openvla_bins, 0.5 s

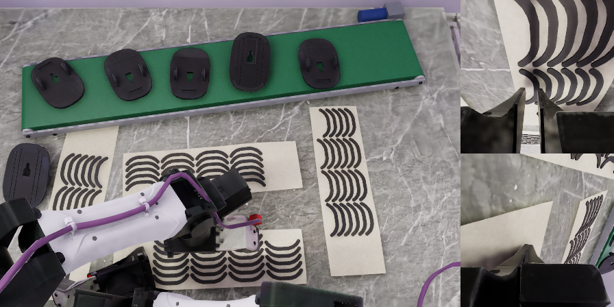R -171 184 840, -34 -30 89, -15 -92 -37, 0. L -98 161 844, -2 39 92, 3 92 -39, 14. Camera 863, 2 -39 -92

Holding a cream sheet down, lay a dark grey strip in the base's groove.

128 128 128 128 128 127 0 126 132 135 124 123 130 40
